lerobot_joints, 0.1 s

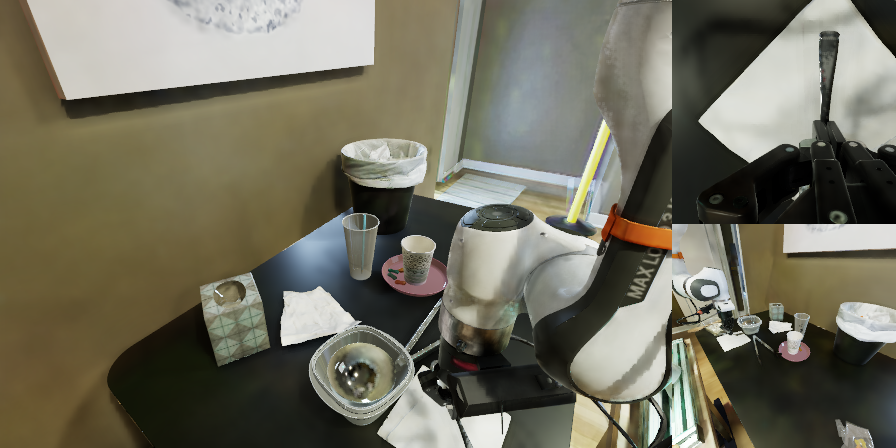R joints 44 19 -4 -157 17 176 66, 303 218 59, 0 0 -100, 68 73 0, 5. Camera 224 569 568, 59 -65 -47, -75 -66 -4
{"j1.pos": 43.9, "j2.pos": 18.8, "j3.pos": -4.2, "j4.pos": -157.2, "j5.pos": 17.1, "j6.pos": 175.5, "j7.pos": 65.6, "grip.pos": 5}

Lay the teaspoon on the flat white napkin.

{"j1.pos": 41.2, "j2.pos": 26.7, "j3.pos": -1.1, "j4.pos": -152.9, "j5.pos": 18.7, "j6.pos": 178.9, "j7.pos": 65.7, "grip.pos": 0}
